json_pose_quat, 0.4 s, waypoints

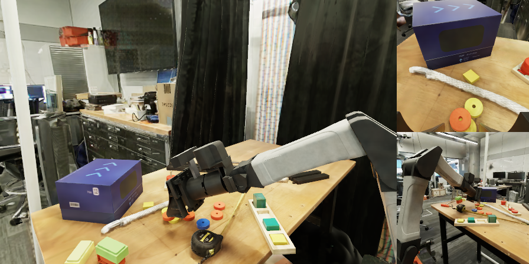R 512 163 42, 86 27 -44, 30 -95 0, 50. Camera 67 476 393, 72 -66 -23, -68 -73 -2
{"arm": {"position": [0.512, 0.163, 0.042], "rotation": [0.081, -0.838, -0.131, -0.523], "gripper": 0.050}}

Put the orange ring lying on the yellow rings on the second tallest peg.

{"arm": {"position": [0.519, 0.166, 0.042], "rotation": [0.083, -0.836, -0.133, -0.526]}}
